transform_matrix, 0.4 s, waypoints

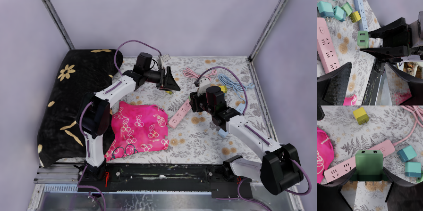R 322 -153 148, 77 38 -51, 44 -90 -1, 41. L 354 -58 211, 2 -95 -31, -49 -27 83, 62. Camera -181 3 952, 51 2 -86, 1 -100 -2
right matrix: 0.463 0.437 0.771 0.322 0.215 -0.900 0.380 -0.153 0.860 -0.010 -0.510 0.148; gripper: 0.041
left matrix: 0.870 -0.493 0.016 0.354 -0.138 -0.274 -0.952 -0.058 0.474 0.826 -0.307 0.211; gripper: 0.062

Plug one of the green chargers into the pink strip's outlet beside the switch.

right matrix: 0.403 0.435 0.805 0.326 0.184 -0.900 0.394 -0.147 0.897 -0.011 -0.443 0.171; gripper: 0.000
left matrix: 0.869 -0.495 -0.004 0.352 -0.152 -0.261 -0.953 -0.059 0.471 0.829 -0.302 0.211
